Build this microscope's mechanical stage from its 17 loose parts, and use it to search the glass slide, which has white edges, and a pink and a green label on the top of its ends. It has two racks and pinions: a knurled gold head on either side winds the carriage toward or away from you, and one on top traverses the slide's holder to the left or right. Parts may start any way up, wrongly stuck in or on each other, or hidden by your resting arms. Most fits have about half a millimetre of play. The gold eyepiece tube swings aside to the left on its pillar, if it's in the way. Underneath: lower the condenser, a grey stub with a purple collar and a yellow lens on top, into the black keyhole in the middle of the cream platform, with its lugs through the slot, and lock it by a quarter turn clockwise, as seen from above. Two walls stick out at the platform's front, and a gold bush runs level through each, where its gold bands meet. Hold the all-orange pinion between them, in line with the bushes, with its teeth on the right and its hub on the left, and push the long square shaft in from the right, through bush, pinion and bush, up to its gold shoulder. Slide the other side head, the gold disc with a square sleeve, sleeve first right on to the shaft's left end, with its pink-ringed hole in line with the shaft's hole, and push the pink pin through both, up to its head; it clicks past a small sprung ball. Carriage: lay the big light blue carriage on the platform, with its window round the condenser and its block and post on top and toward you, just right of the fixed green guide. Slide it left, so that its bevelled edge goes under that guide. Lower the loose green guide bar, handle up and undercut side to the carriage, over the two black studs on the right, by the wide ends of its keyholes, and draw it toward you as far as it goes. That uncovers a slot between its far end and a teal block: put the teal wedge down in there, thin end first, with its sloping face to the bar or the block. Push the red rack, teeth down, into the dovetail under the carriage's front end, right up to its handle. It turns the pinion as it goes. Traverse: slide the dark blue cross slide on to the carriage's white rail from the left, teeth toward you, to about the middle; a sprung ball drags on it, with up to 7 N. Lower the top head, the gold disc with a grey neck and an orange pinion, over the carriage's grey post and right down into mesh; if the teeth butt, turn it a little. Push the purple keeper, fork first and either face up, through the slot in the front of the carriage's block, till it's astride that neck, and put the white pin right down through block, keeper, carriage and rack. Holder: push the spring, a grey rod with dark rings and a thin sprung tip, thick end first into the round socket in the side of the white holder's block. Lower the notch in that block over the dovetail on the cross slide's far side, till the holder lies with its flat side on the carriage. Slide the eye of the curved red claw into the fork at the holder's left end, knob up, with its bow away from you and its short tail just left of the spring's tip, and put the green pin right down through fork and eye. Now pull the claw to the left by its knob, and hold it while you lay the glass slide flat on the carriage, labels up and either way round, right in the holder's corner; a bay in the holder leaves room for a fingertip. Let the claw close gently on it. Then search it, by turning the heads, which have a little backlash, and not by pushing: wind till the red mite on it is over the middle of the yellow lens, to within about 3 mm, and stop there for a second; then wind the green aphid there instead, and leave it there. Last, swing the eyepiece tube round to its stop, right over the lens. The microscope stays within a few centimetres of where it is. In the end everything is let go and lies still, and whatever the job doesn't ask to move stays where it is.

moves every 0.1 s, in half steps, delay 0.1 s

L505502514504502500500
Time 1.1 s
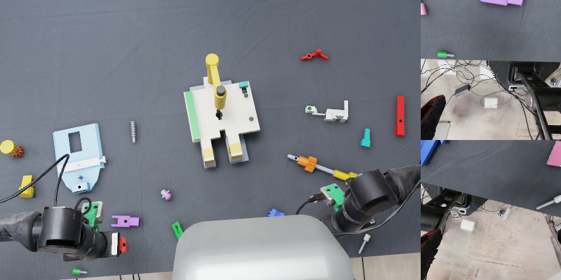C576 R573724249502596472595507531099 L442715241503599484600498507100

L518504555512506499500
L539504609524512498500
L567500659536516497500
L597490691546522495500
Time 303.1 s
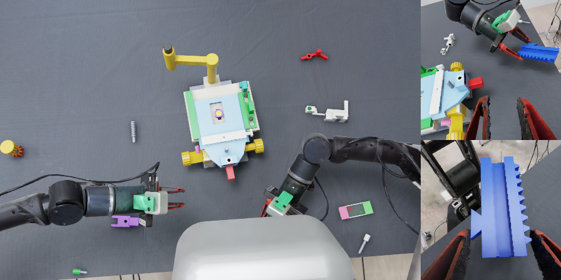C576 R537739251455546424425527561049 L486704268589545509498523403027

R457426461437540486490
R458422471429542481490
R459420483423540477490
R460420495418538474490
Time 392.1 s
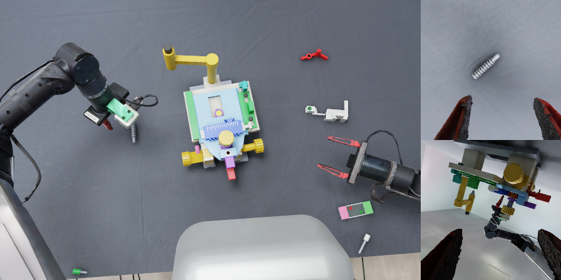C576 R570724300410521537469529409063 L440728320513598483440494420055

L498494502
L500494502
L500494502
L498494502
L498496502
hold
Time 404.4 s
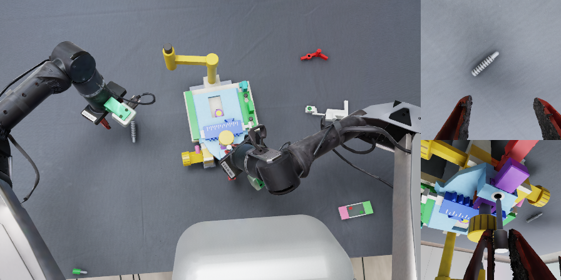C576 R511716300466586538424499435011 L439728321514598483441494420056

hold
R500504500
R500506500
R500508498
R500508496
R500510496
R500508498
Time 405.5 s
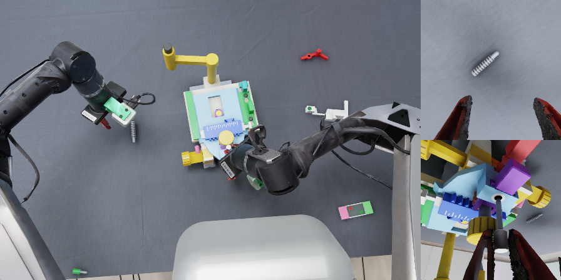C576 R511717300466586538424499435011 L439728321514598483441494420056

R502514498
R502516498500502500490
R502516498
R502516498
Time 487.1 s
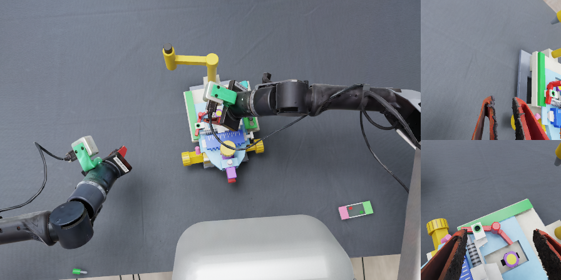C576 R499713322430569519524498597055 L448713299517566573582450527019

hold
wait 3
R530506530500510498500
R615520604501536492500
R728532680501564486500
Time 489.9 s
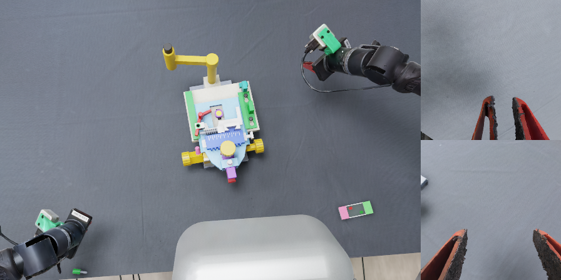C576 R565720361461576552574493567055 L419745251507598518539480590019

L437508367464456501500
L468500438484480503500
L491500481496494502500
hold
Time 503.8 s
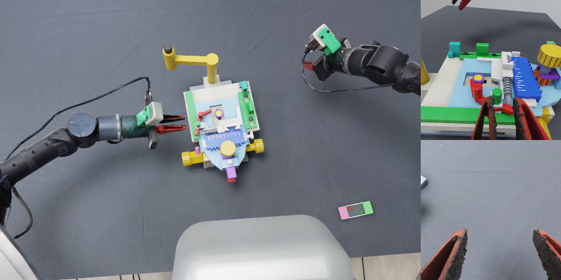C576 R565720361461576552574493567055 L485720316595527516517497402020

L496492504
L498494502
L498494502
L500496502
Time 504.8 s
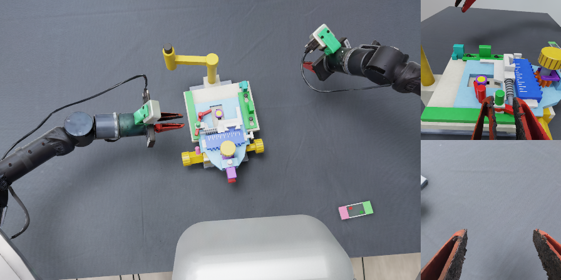C576 R565720361461576552574493567055 L481719318594528519521498402020

L213560588496440528500
L304536547497460518500
L326524522497466514500
L369518513497474510500
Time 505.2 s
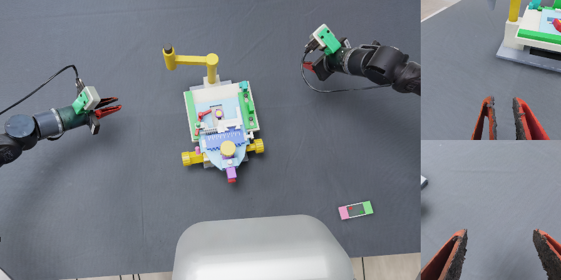C576 R565720361461576552574493567055 L440728332578542546550502413020

L409514508499482508500
L464508498500494502500
L498506496
L504506496
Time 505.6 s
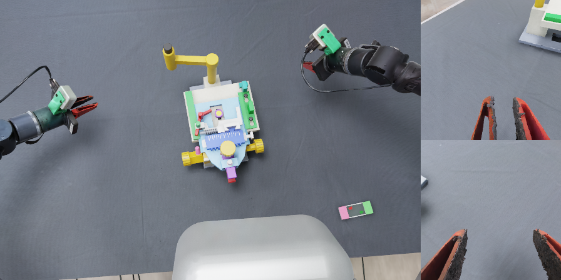C576 R565720361461576552574493567055 L425729334572545554558505419020

L504506496
L504506496
L502506498
hold
hold
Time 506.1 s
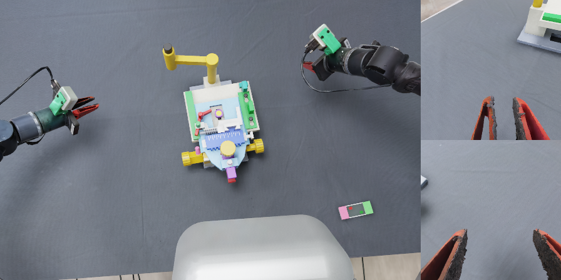C576 R565720361461576552574493567055 L426729334572544553558504418020

hold
R502504496500498498500
R509512485498494498500
R520526467496488494500
R534542448495486492500
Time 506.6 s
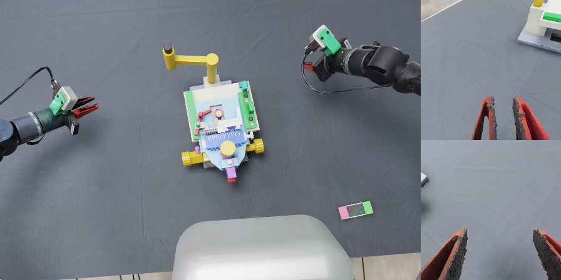C576 R566721360461577550572491569055 L426730334572544553558504418020

R541554431493480491500
R550560415491476489500
R557562402489474489500
R560562390489470489500
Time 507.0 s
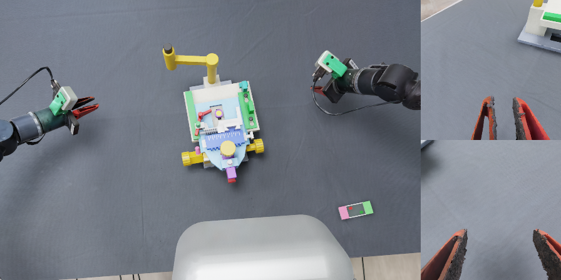C576 R574731347459582541559489580055 L426730334572544553558504418020

R563560378489468489500
R563554368489466491500
R562548362488466493500
R558540358488466493500
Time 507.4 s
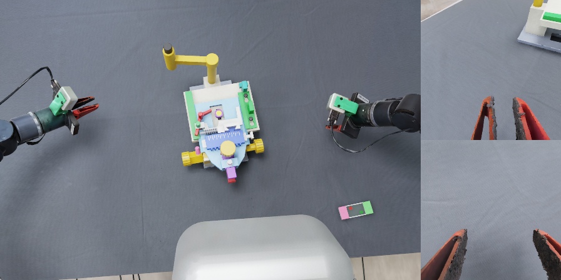C576 R585743320456587523532491594055 L426730334572544553558504418020

R554532355488464495500
R548522357490464499500
R543514365490468501500
R537506372492470503500
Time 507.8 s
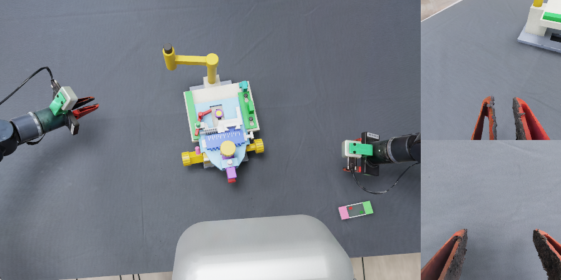C576 R593748296454588508508496600055 L426730334572544553558504418020

R530500382492472503500
R525494394494476504500
R518490409494480504500
R515490425496484504500
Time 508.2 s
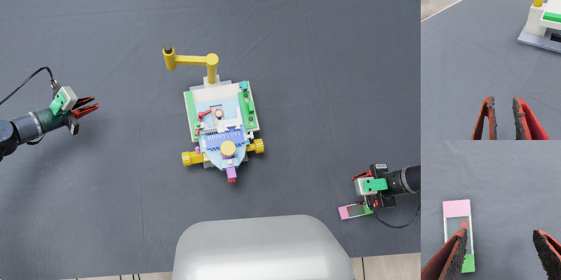C576 R598747275451587495488499599055 L426730334572544553558504418020

R510492445496488504500
R504494464498494502500
R501496484
R499498492
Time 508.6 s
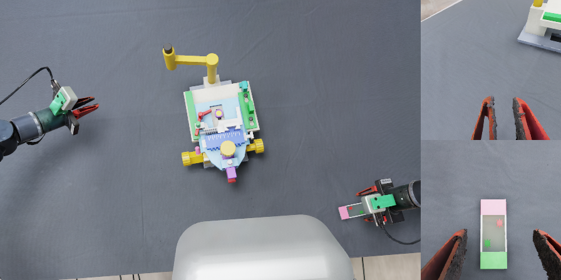C576 R600746266450586490481500598055 L426730334572544553558504418020

R498500496
R498500496
R498500496
R498500496
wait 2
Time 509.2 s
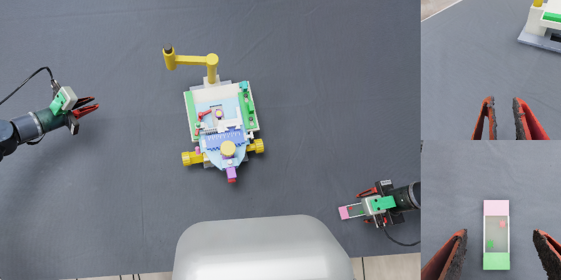C576 R600746265450586490481501598055 L426730334572544553558504418020

hold
hold
R508510503501500492489
R514520503503500484489
R514522501503498482494
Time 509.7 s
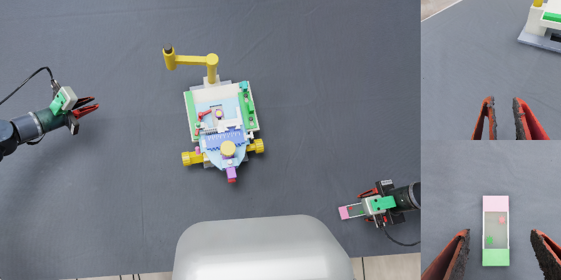C576 R601748266454588491481500598048 L426730334572544553558504418020

R508522501501498484500
R504512500501500492500
R502512500501498492500
R508514501501500488500
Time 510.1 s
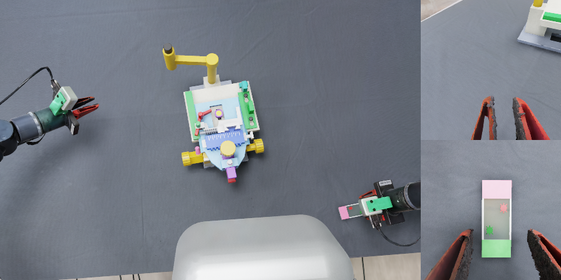C576 R604751266462592493481500598045 L426730334572544553558504418020

R506516500501500488500
R506514500501498490500
R506514500501498490500
R504512500501500492500
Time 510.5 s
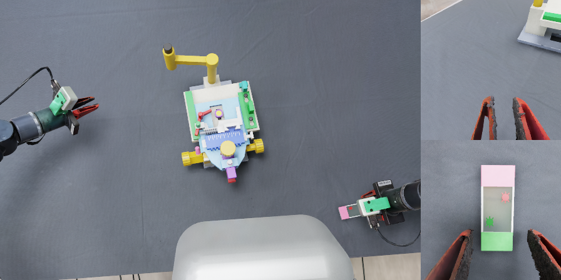C576 R606754267470595494480500598045 L426730334572544553558504418020

R502510498500500494500
R500510498
R498510498
R496510500
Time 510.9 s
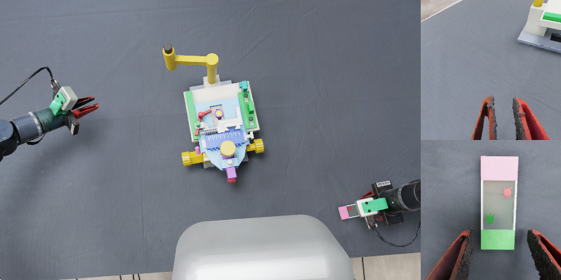C576 R607755267474596495480500598045 L426730334572544553558504418020

R498510502
R498510502
R500510502
R500510502
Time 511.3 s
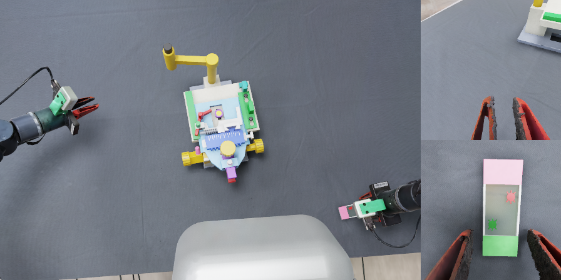C576 R606757266474596494479500598045 L426730334572544553558504418020

R500508504
R500508504
R500508504
R502508504
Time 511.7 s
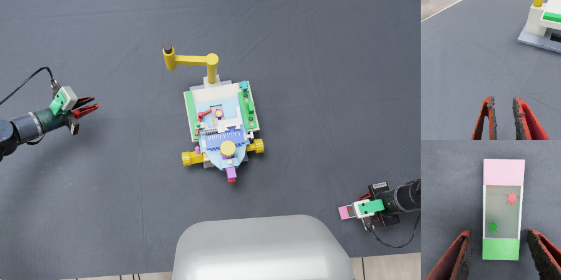C576 R606758266474596494479500598045 L426730334572544553558504418020

R500508504
R500508504
R500508504
R500510504
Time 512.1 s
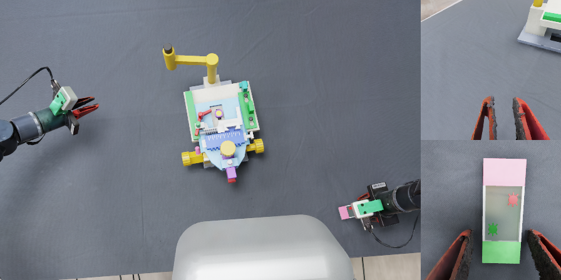C576 R605759266474596494479500598045 L426730334572544553558504418020

R500510504
R500506502
R500506502
R500506504
R500506502
R500506502
R500506502
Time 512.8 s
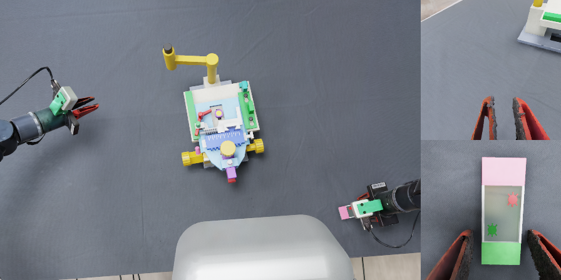C576 R605759266474596494480500598044 L426730334572544553558504418020

R500506502
R500506502
R500506502
R500506502
R500506502
R500506502
R500506502
R500506502500500498460
R500506502500500498460
R502504496498500498467
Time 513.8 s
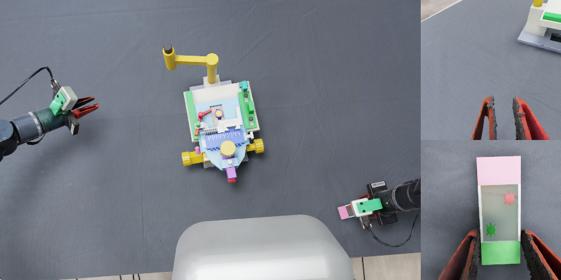C576 R605759267473596495480499598033 L426730334572544553558504418020

R502506496498500500467
R502506496498500498467
R502494496
R500480496
R500470496498498500490
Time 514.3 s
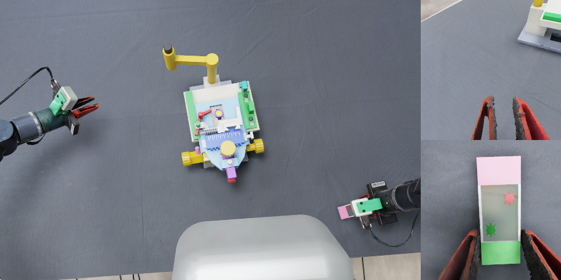C576 R605759267474596495480500598033 L426730334572544553558504418019

R500464500
R504462500
R502466500
R500478500
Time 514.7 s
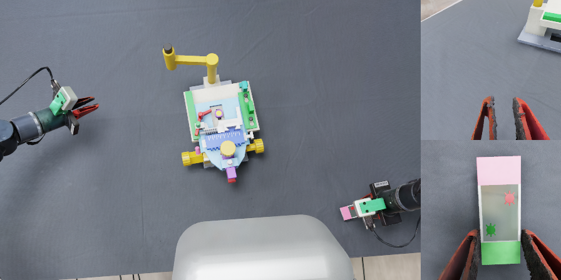C576 R605754266474596494480500598033 L426730334572544553558504418019

R500488500
R500494498
R500494498
R500494498
R500494500
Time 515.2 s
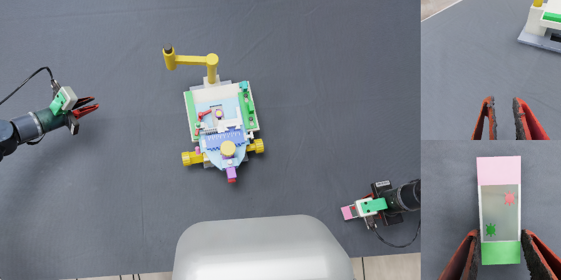C576 R605753266474596494480500598033 L426730334572544553558504418019

R500496500
hold
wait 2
R492502505502496502490
R469502520510490505490
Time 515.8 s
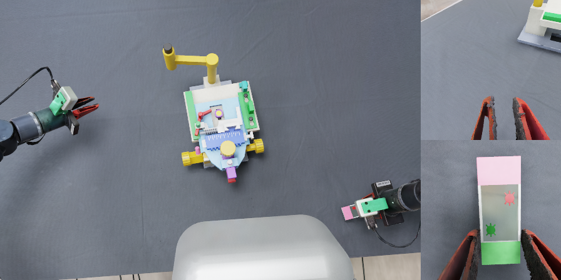C576 R605752266474596494479500598033 L426730334572544553558504418019

R431502539519482509490
R386498554527474518490
R348488560534466524490
R319474560540462529490
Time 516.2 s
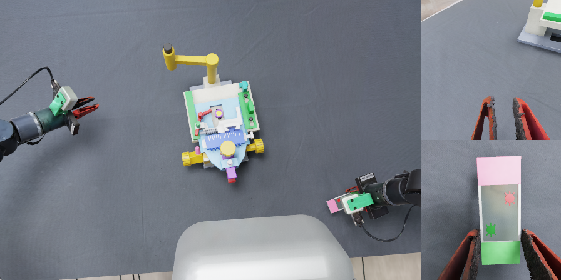C576 R592752274468595504467485593033 L426730334572544553558504418019

R294454550542458537490
R281434535543456543490
R280414515545458545490
R288400493541458547490
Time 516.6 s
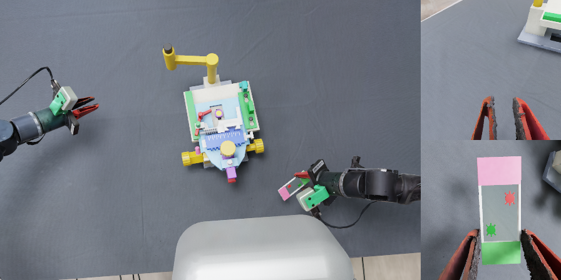C576 R555742284444580520452449571033 L426730334572544553558504418019

R305390474537460547490
R334392462531466544490
R367400455525470540490
R403420459518476531490
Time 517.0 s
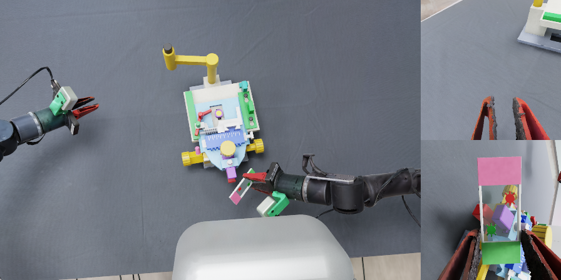C576 R518720279417552520459418540033 L426730334572544553558504418019

R442450472511484519490
R473478484503494508490
R490492493
R494496498
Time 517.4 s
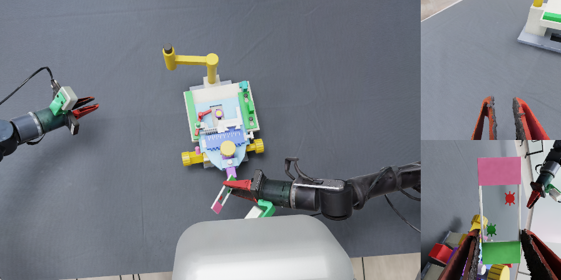C576 R511714276412544516463413534033 L426730334572544553558504418019

R496498500
hold
hold
hold
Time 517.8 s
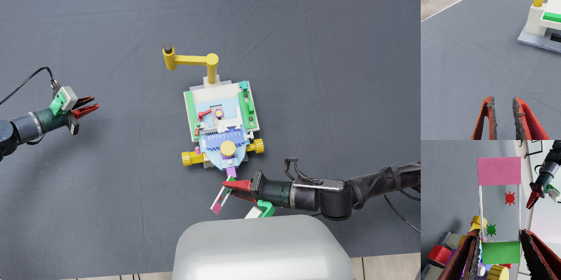C576 R510714276412544516463413534033 L426730334572544553558504418019

L511502493496500496500
L542510473487502485500
L582522444472502468500
L621530410459504451500
L643530382446506440500
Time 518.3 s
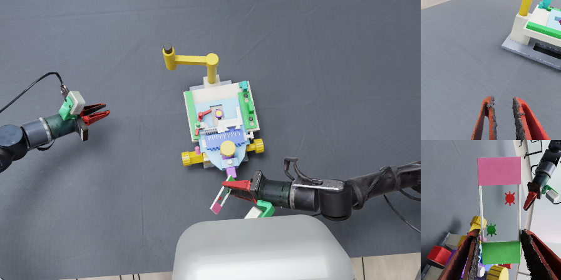C576 R510714276412544516463413534033 L439731325581537546555479419019

L654522360432506433500
L657508345423506428500
L650490336417506428500
L634474337411506430500
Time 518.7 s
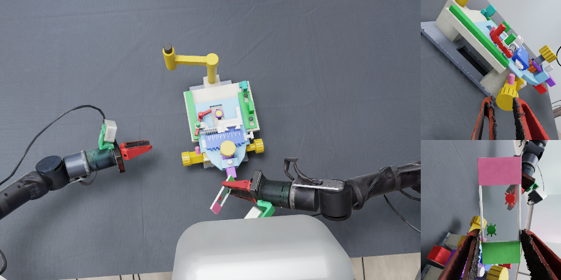C576 R510714276412544516463413534033 L465731302593515532533428439019

L615460348410506434500
L594452362414506440500
L574450383420508446500
L555452406431508455500
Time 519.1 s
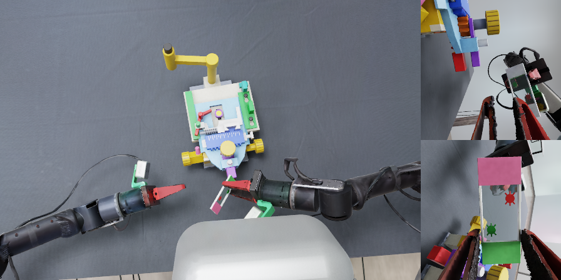C576 R510714276412544516463413534033 L486722276595489528490401494019

L539462431448506466500
L523476457469504480500
L509490481487502491500
L503496492
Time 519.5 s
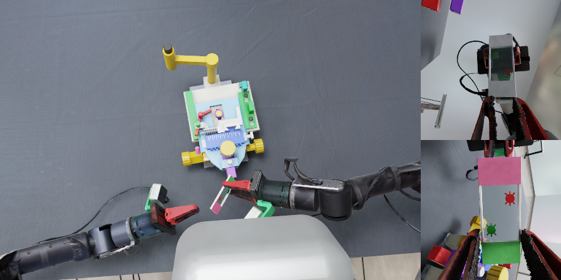C576 R510714276412544516463413534033 L492716265593479530471407524019

L502496496
L502496498
L502496498
hold
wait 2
